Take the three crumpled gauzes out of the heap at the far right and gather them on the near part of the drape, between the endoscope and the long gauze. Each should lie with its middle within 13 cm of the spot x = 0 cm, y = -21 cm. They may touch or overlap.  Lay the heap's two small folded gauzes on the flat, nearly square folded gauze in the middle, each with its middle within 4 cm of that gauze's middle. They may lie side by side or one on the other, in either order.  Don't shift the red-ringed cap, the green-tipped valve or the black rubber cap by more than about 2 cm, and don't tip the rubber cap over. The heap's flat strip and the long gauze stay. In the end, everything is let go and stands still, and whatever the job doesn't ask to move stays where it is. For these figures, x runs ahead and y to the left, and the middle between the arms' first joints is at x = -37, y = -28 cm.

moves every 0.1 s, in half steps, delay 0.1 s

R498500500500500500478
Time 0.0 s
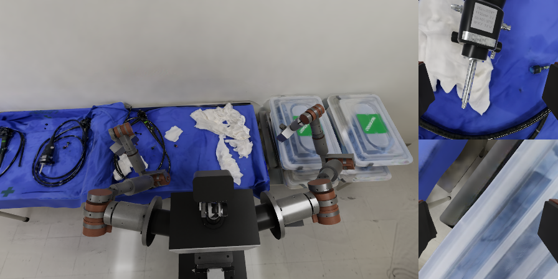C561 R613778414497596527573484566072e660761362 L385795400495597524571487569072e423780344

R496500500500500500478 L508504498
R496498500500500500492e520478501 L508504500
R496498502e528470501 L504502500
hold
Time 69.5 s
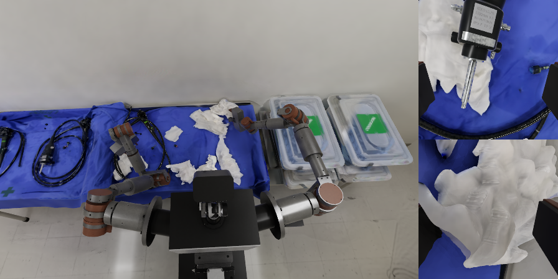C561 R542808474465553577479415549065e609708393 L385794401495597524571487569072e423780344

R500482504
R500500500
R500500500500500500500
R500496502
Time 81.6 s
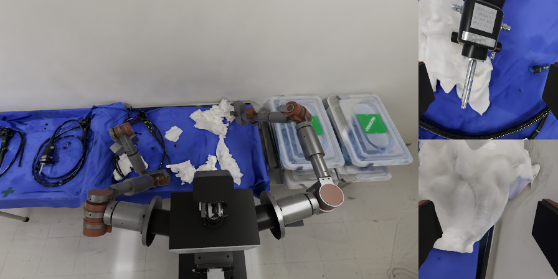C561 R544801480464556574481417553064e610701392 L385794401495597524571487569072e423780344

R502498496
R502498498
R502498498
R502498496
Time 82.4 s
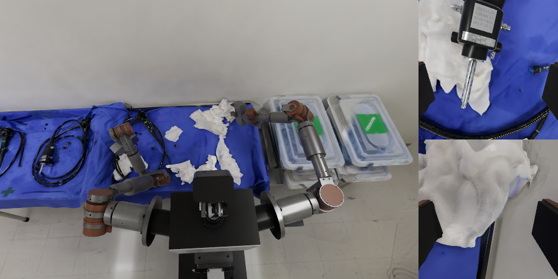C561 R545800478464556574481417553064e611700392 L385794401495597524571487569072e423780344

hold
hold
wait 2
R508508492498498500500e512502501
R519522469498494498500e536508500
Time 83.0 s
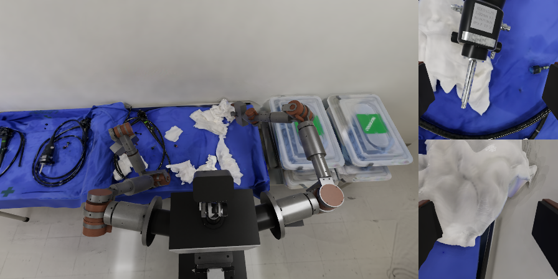C561 R546800478464556574481417553064e614700392 L385794401495597524571487569072e423780344

R532530447500488496500e560516499
R531528433500486498500e574518495
R525516439502488502500e568516493
R512508458500490502500e544510494
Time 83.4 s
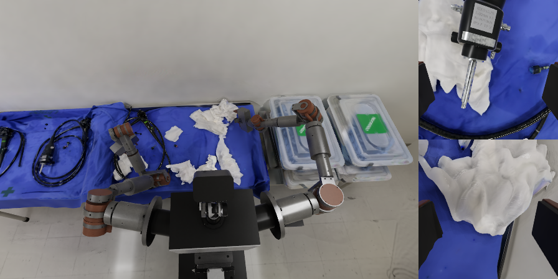C561 R551805465457556571475417550064e624702392 L385794401495597524571487569072e423780344

R509502486e520504497
R504500500
hold
hold
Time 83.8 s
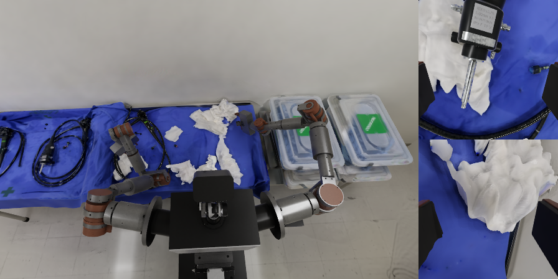C561 R552805463456556570474418550064e628703391 L385794401495597524571487569072e423780344

hold
R500500500500500500508
R500500500500500500508
hold
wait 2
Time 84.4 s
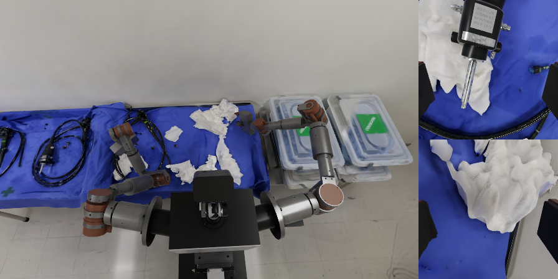C561 R552805463456556570474417550071e628704391 L385794401495597524571487569072e423780344

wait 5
R502506500e498502500
R506516504496504496500e488502501
R510528508492508494500e476502505
R510536510490510494500e462502506
R509540512488510491500e454502506
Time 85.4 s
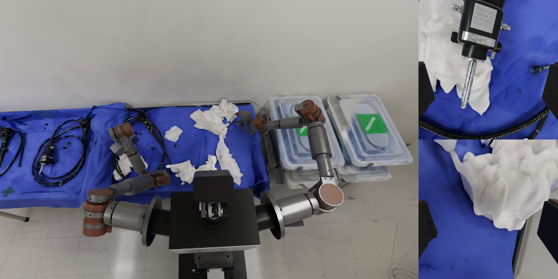C561 R554810465462561569474421555071e623704392 L385794401495597524571487569072e423780344

R503536516488510491500e450502506
R497528520490512494500e446504504
R489520522492510498500e444504501
R481512523494508500500e446502500
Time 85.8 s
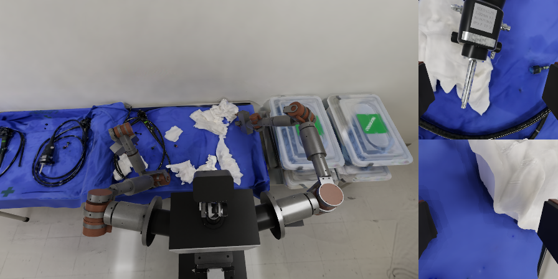C561 R553817469470568567476427564071e613704393 L385794401495597524571487569072e423780344

R475504523496508500500e450504498
R473498519498506500500e458504498
R477494517500504502500e468502499
R486496509e482502499
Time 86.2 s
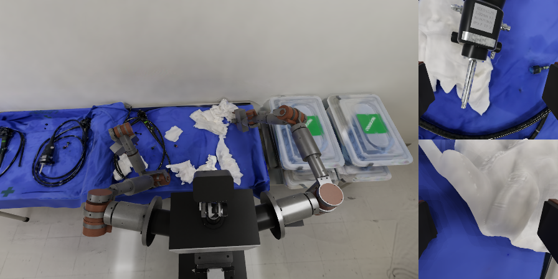C561 R548817473473569567479428566071e605705392 L385794401495597524571487569072e423780344

R494500502e494502500
hold
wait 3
R500502502
R500504500
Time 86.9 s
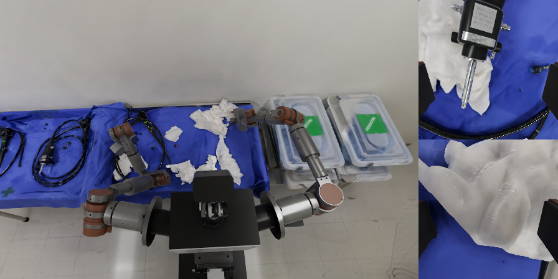C561 R548817474473569567479428566071e603705392 L385794401495597524571487569072e423780344

R500504500
hold
R500504500
R500504500
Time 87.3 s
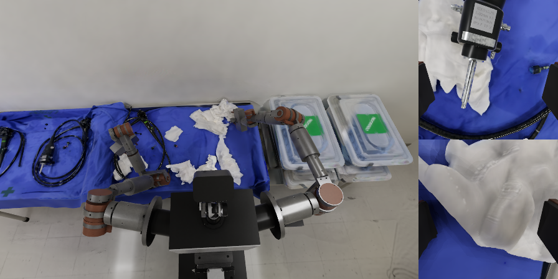C561 R548818474473569567479428566072e603706392 L385794401495597524571487569072e423780344

R500506500
R500504500
R500504500
R500504500
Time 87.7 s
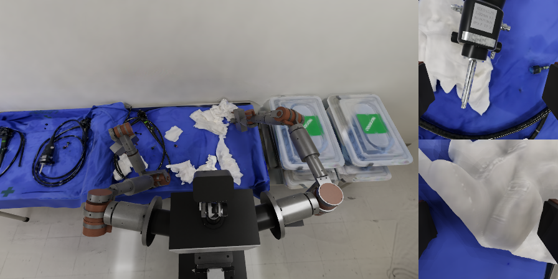C561 R548818474473569567479428566072e603706392 L385794401495597524571487569072e423780344

R500500500
R500500500
hold
hold
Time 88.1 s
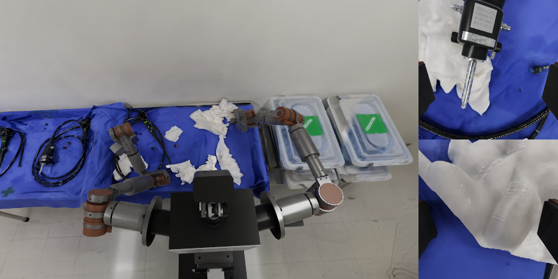C561 R548818474473569567479428566071e603706392 L385794401495597524571487569072e423780344

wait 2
R500500502
R500500504
R500500500
R500500500
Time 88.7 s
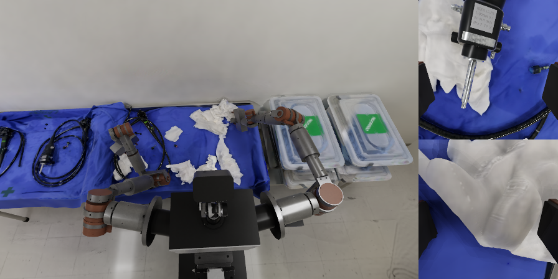C561 R548818474473569567479428566071e603706392 L385794401495597524571487569072e423780344

hold
hold
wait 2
R500498502
R498498504
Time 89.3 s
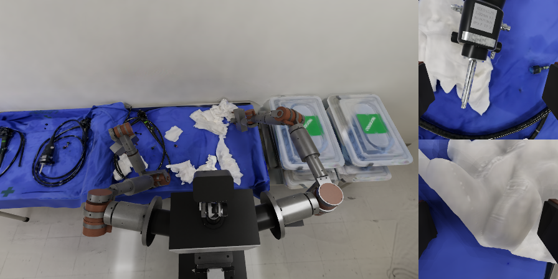C561 R548818474473569567479428566071e603706392 L385794401495597524571487569072e423780344

hold
R500500502
R500500504
R500500506
